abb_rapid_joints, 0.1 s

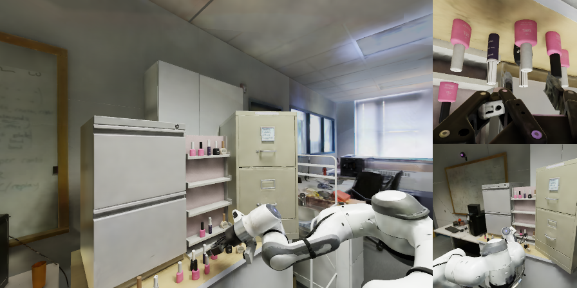R joints -89 74 77 -126 -100 160 18, 662 -18 99, 70 37 -62, -47 88 0, 46. Camera 35 452 573, 77 -63 1, -63 -77 -1
MoveAbsJ [-88.5,74.2,77.0,-125.5,-100.0,160.0,18.1], vmax, fine, tool0;
g_MoveTo 46.0;

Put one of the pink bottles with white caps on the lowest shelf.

MoveAbsJ [-85.4,76.1,73.9,-122.7,-104.5,161.3,20.8], vmax, fine, tool0;
g_MoveTo 45.9;
